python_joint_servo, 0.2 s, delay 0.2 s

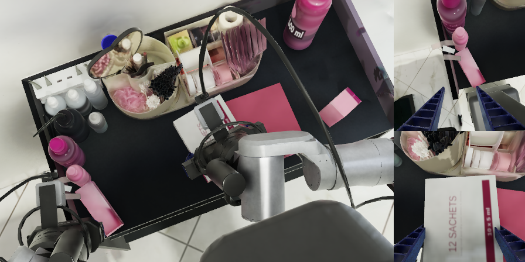R joints -38 -35 57 -122 -17 90 -23, 339 -71 93, 48 9 -87, 15 -99 -2, 101. L joints -4 58 -24 -142 31 84 45, 281 227 125, 40 -8 -91, -19 -98 0, 55. Camera 142 40 1140, 21 -8 -97, -36 -93 0
right.servo_j([-0.664, -0.609, 1.001, -2.127, -0.304, 1.565, -0.402])
right.gripper.move(0.101)
left.servo_j([-0.077, 1.016, -0.424, -2.487, 0.549, 1.459, 0.783])
left.gripper.move(0.055)

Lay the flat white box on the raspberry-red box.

right.servo_j([-0.571, -0.722, 0.939, -2.183, -0.288, 1.542, -0.325])
right.gripper.move(0.086)
